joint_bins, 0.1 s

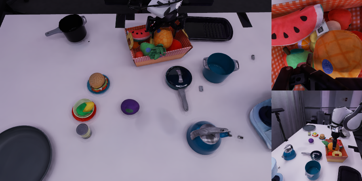R joints -4 18 2 -136 0 155 -6, 506 -16 112, 0 1 -100, -7 100 1, 88. Camera 1074 -137 721, -45 0 -89, 1 100 0

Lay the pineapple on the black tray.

128 129 128 128 128 129 128 255
